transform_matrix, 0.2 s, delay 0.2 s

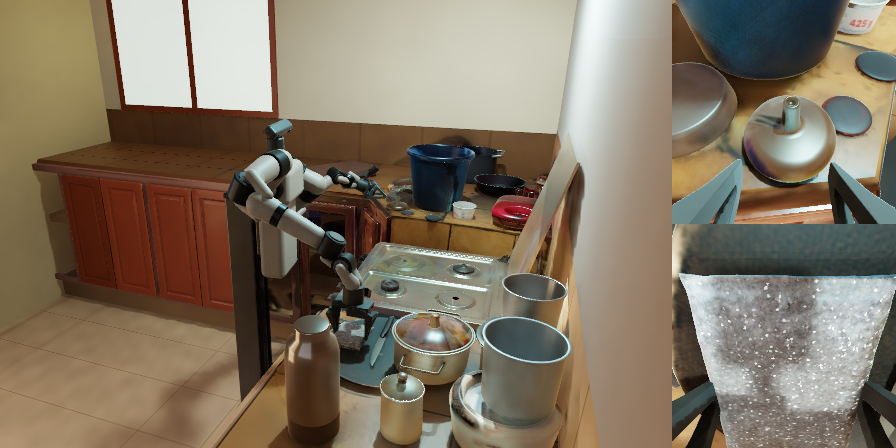R 412 -491 64, -1 -15 -99, 99 -11 1, 81. L 319 602 128, 86 29 -42, 33 -95 0, 53. Base. Camera 658 -1641 807, -23 91 -34, 97 24 0
right matrix: 0.108 0.994 -0.006 0.412 0.983 -0.108 -0.146 -0.491 -0.146 0.010 -0.989 0.064; gripper: 0.081
left matrix: 0.399 0.326 0.857 0.319 0.140 -0.945 0.295 0.602 0.906 0.002 -0.423 0.128; gripper: 0.053
base: 0.000 0.000 0.000

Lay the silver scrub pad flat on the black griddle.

right matrix: 0.109 0.994 -0.006 0.412 0.983 -0.109 -0.148 -0.491 -0.147 0.010 -0.989 0.064; gripper: 0.090
left matrix: 0.404 0.315 0.859 0.327 0.142 -0.949 0.281 0.599 0.904 0.008 -0.428 0.124; gripper: 0.054
base: 0.000 0.000 0.001
